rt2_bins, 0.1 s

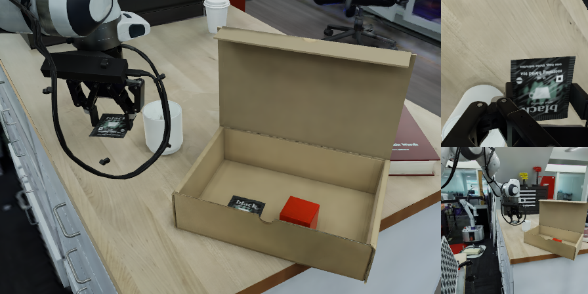R 552 358 92, 2 1 -100, -62 78 0, 65. Camera 196 -361 590, 54 61 -58, 75 -66 0

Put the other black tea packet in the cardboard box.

0 129 122 130 128 127 127 183
